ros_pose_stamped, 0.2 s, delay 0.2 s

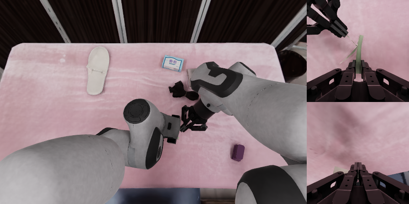R 425 -139 72, -40 49 -78, -70 -71 -9, 1. L 398 -56 74, 6 -26 -96, -98 17 -10, 10. Camera 217 -14 849, 38 0 -93, 4 -100 1
right_pose: {position: {x: 0.4253, y: -0.1389, z: 0.0724}, orientation: {x: -0.878, y: 0.342, z: 0.290, w: 0.166}}
right_gripper: {position: 0.0014}
left_pose: {position: {x: 0.3977, y: -0.0563, z: 0.0742}, orientation: {x: 0.635, y: -0.761, z: 0.119, w: 0.061}}
left_gripper: {position: 0.0099}

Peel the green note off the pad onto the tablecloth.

right_pose: {position: {x: 0.4427, y: -0.1648, z: 0.0712}, orientation: {x: -0.878, y: 0.342, z: 0.290, w: 0.167}}
right_gripper: {position: 0.0000}
left_pose: {position: {x: 0.4059, y: -0.0115, z: 0.0732}, orientation: {x: 0.632, y: -0.763, z: 0.120, w: 0.061}}
left_gripper: {position: 0.0003}
